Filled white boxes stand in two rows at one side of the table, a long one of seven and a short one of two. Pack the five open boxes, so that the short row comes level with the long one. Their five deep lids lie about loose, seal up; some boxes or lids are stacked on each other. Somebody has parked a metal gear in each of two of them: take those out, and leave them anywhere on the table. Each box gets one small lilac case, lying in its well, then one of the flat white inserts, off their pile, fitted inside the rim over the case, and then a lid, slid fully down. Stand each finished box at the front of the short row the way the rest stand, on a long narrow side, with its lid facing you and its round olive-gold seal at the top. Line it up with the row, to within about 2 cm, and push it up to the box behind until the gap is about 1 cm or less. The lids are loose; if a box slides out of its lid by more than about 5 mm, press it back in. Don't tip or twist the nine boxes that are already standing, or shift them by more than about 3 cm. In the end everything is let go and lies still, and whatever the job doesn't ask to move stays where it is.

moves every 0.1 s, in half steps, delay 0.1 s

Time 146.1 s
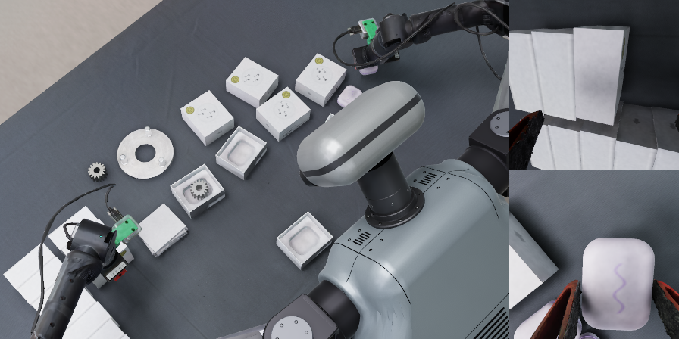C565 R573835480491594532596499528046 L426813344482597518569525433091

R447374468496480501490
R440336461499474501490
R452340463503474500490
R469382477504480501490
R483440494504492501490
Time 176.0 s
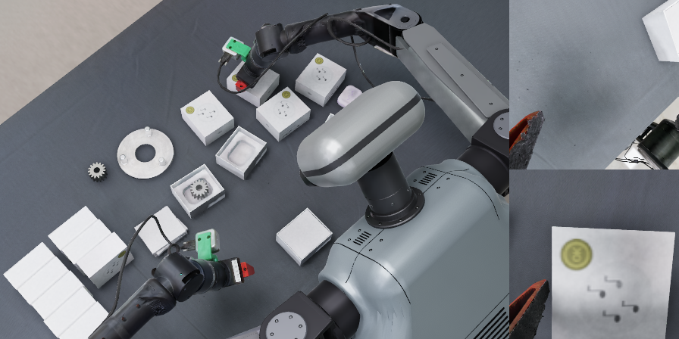C565 R499837473478593529554487583091 L492817336532591528592463514091

R504514501493502504500
R503512500491500506500
R501512499490500507500
R500510500487502507500
R501510499487502507500
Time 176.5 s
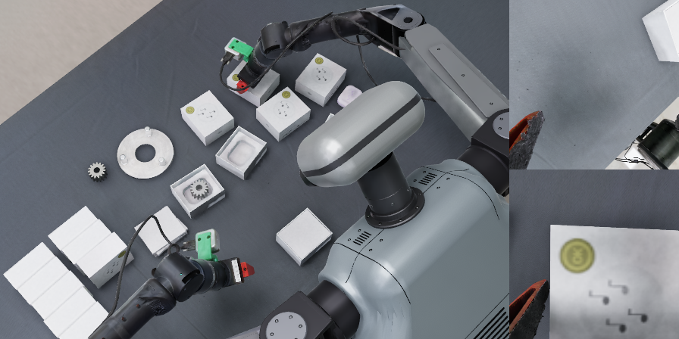C565 R499840472474594522554496584091 L492817336532591528592463514091

R500506500493502504460
R501504501497500503460
R501502499499500501460
R501502499499500501460
R501502499499500501460
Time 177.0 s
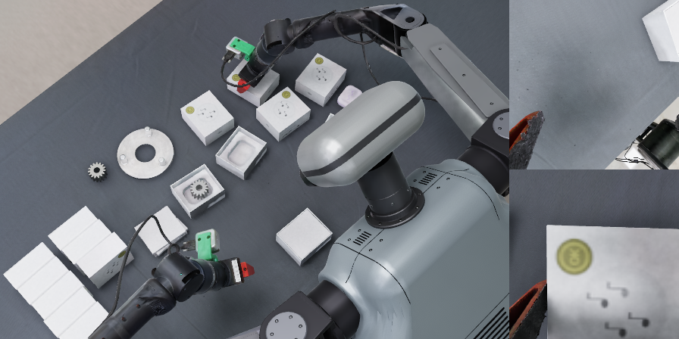C565 R499840473472594519555499584088 L492817336532591528592463514091

R501490499
R501478499
R501472501
R497466503
R493458504
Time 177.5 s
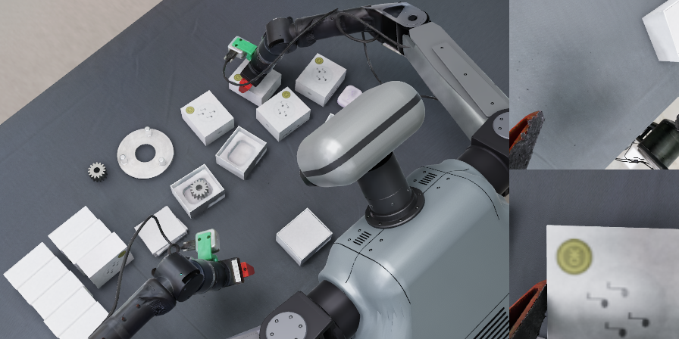C565 R500838472472594518555500584088 L492817336532591528592463514091

R494466503
R494478503
R496488501
R496490501
R496490501
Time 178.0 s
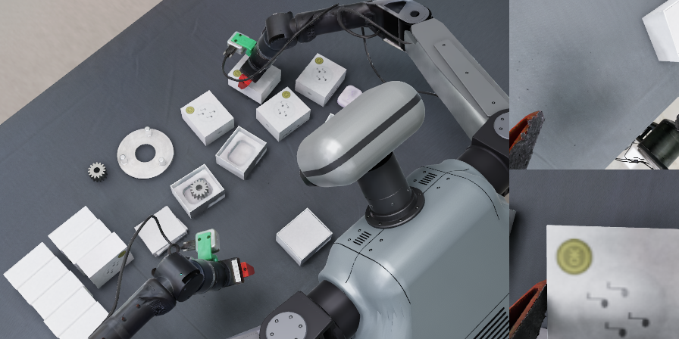C565 R500835472472594518555500584088 L492817336532591528592463514091

R496490501
R496492501
R497496500
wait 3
R492454489500496500490
R485356462497486500490
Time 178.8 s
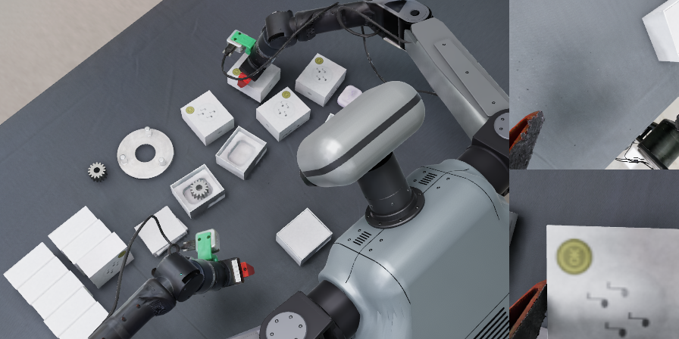C565 R500833471473595518555500584088 L492817336532591528592463514091

R485276442499476501490
R491288459504478504490
R499380493507490504490
R503462509
R504500504
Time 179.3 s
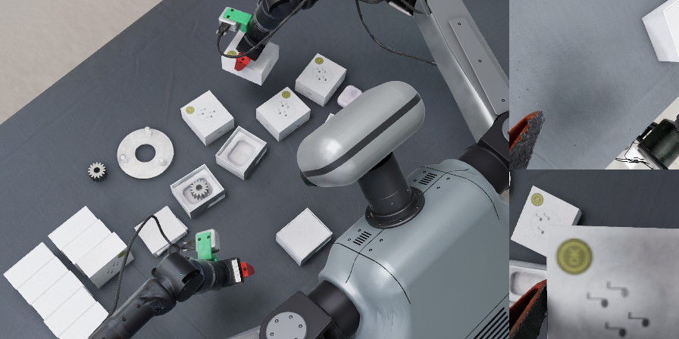C565 R498799462470594514544501590088 L492817336532591528592463514091

R503504500
R503504500
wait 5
R500508489500496500490
R503526458500482497490
R510550412500464494490
R521572370499448493490
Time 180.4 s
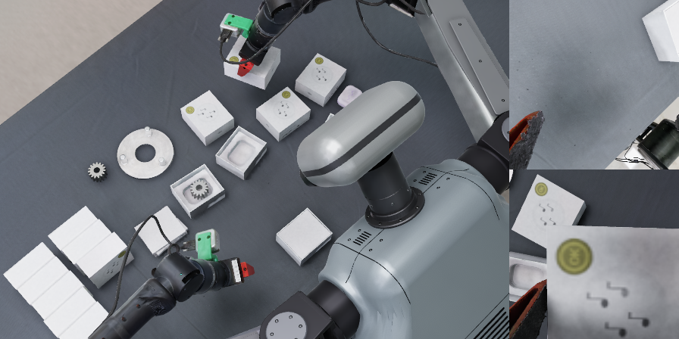C565 R499803455470595511532500595088 L492817336532591528592463514091

R537582332496436493490
R553584305493428496490
R570574294490424501490
R586558290487424504490
R596538300484428507490
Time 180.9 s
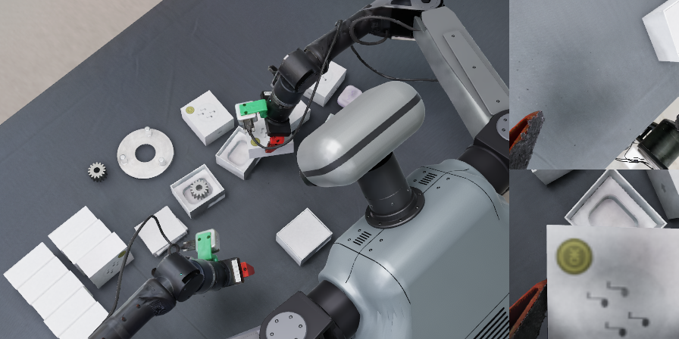C565 R512819410471595489471502596088 L492817336532591528592463514091

R598520320483436508490
R590506351483448508490
R572498388486460508490
R545496431490476507490
R520498469494490503490
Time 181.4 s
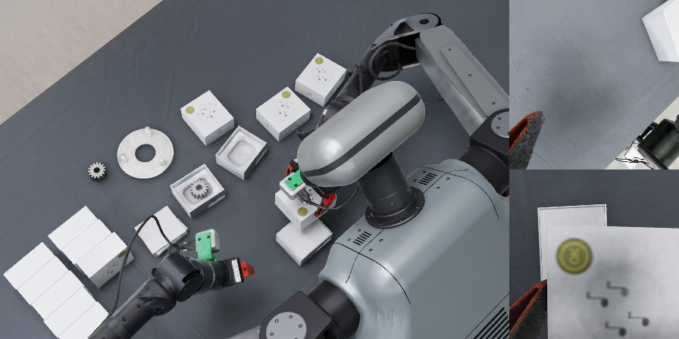C565 R531821377474591467434508574088 L492817336532591528592463514091

R504500493
hold
hold
hold
hold
hold
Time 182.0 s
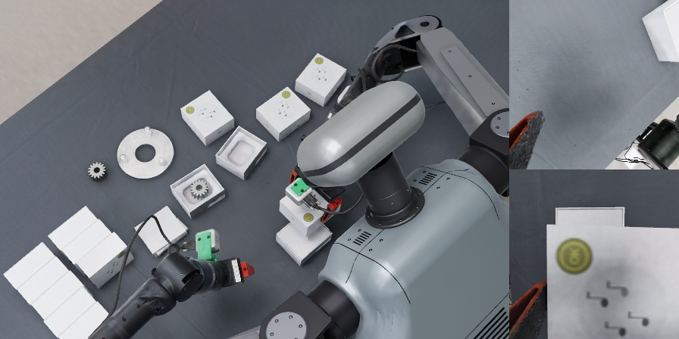C565 R532821376474591466433509574088 L492817336532591528592463514091

hold
R496510490
R493524470503498500490
R495528463504496499490
R496516467
R499506484
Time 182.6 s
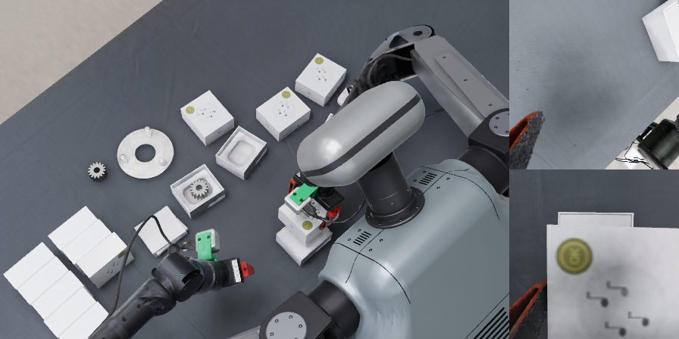C565 R531825371475591467431508572088 L492817336532591528592463514091

hold
hold
hold
hold
hold
hold
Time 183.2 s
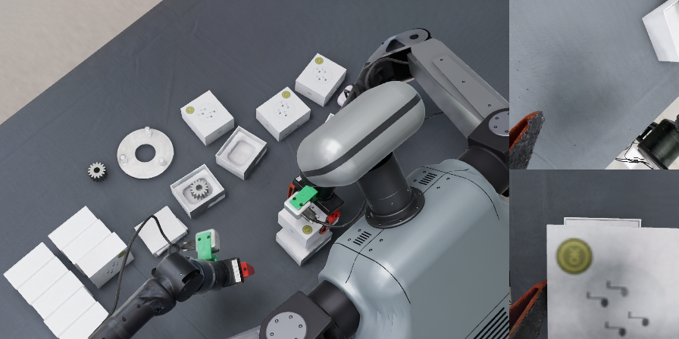C565 R531825371475591467431508572088 L492817336532591528592463514091

R497504497
R497508491
R497510486
R497512483
R497512483
R497510483
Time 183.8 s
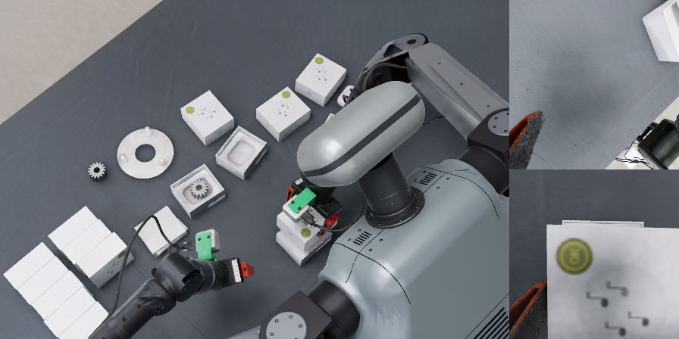C565 R530827369475591467432507573088 L492817336532591528592463514091

R499506482
R499502482
R500500486
R500500486
R500498486
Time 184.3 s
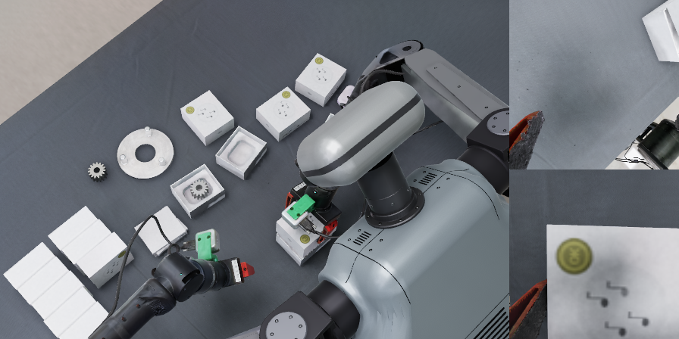C565 R530828367475591468432507573088 L492817336532591528592463514091

R500498486
R500498486
R502498487
R500498486
R500498489
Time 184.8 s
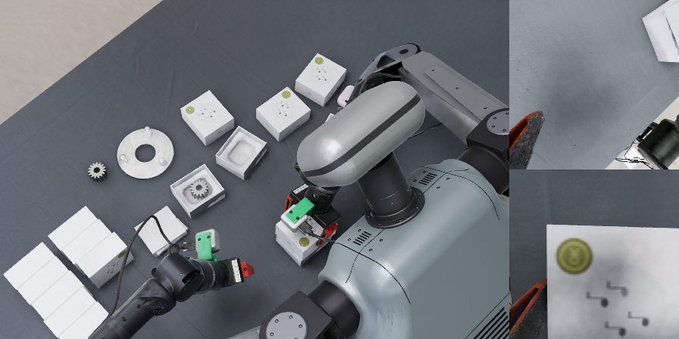C565 R530829365475591468432507573088 L492817336532591528592463514091

R503500492
R501502496
R503504497
R501504499
R503506497
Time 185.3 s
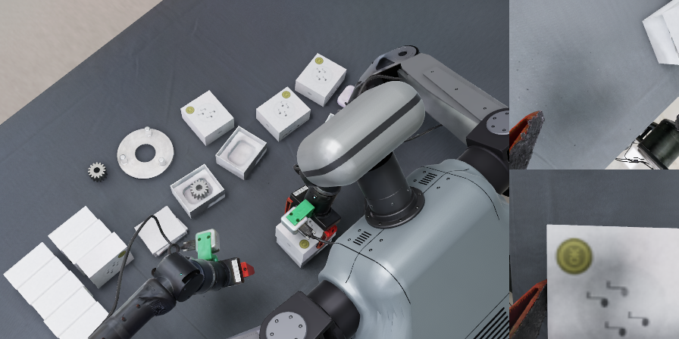C565 R530829364475591467432507573088 L492817336532591528592463514091

R501506499
R503506497
R501504499
R501504499
R500504500
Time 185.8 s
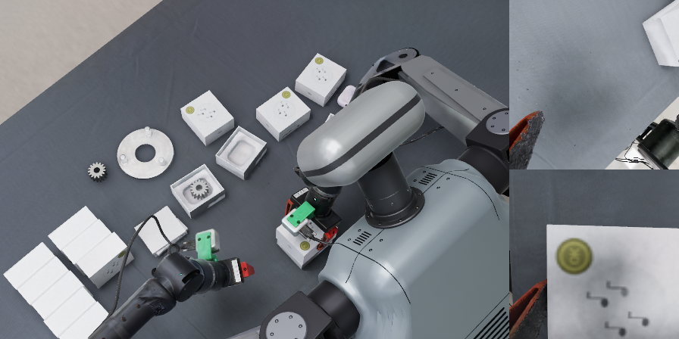C565 R530830364475591467431507572088 L492817336532591528592463514091

R500506500
R500506500
R501506501
R501506501
R501504501
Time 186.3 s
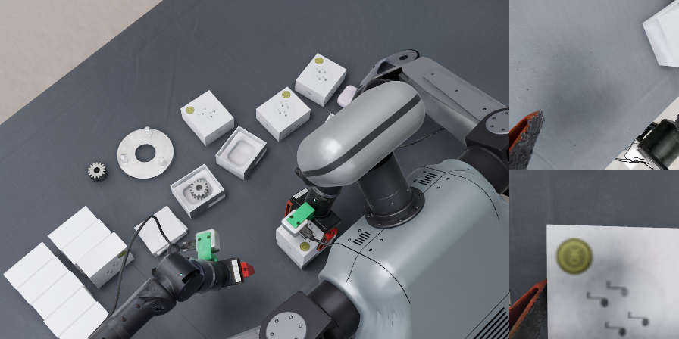C565 R530831364475591467431507572088 L492817336532591528592463514091

hold
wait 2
R500506500503502503490
R500512500508502506490
R503514497508500506490
R506512492508500506490
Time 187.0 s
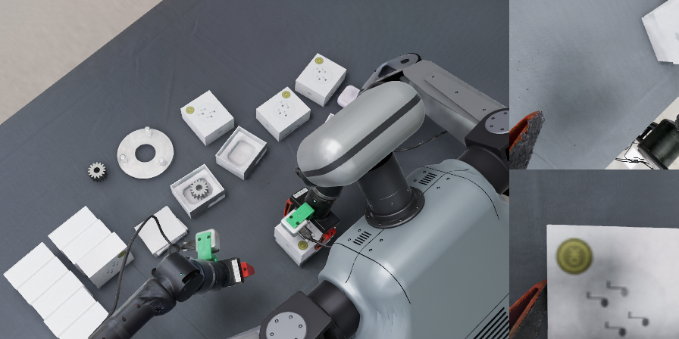C565 R529834366472592472433502574088 L492817336532591528592463514091

R504506490
R504506487
R503506492
R502510493
R501510496500498497490
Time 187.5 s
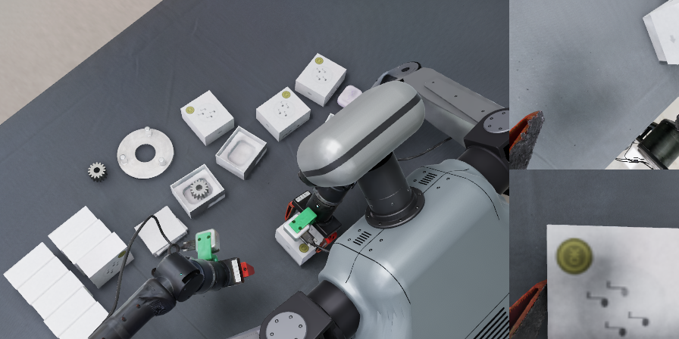C565 R530836365470592475433499574088 L492817336532591528592463514091

R501508496
R500506497
R501506496
R500506497
R500506497
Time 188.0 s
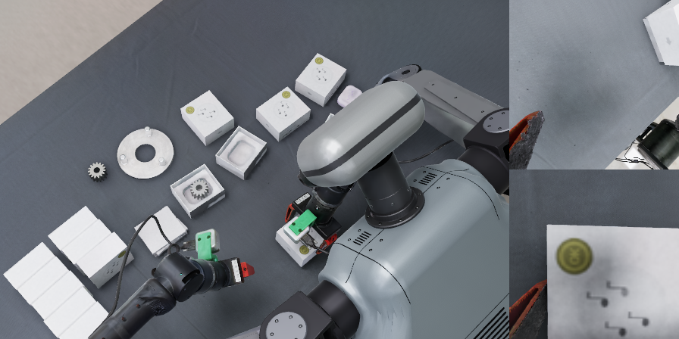C565 R530838364472592475432499574088 L492817336532591528592463514091

R500506497
R500506497
R501506499501500499490
R500506500
R500504497
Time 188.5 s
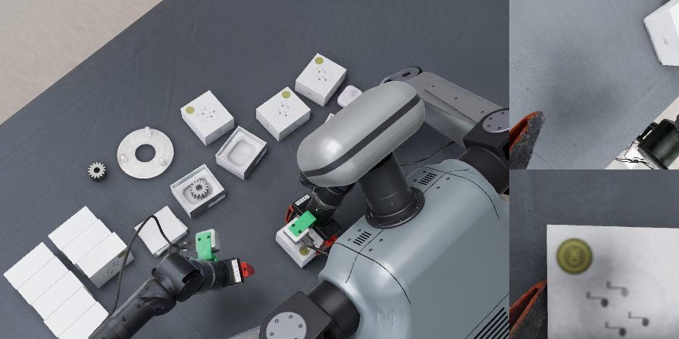C565 R530839364472593475433499574088 L492817336532591528592463514091

R499504496
R499504496501498499490
R500504497503498497490
R499504496
R499504496503500497490
